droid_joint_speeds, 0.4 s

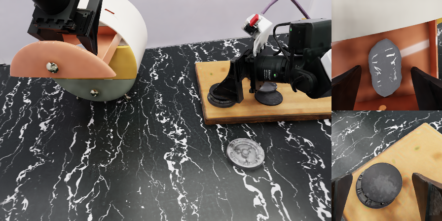R joints 3 106 41 44 -41 -12, 425 -176 76, 66 69 -27, 72 -70 -2, 88. L joints -20 110 111 -61 1 1, 415 155 210, 49 -19 -85, -36 -93 0, 74. Camera -49 4 433, 73 -3 -68, -10 -99 -6

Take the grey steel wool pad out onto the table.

[0.00, 0.00, 0.00, 0.00, 0.00, 0.00, 0.00, 0.00, 0.00, 0.00, 0.00, 0.00, 0.00, 0.16]
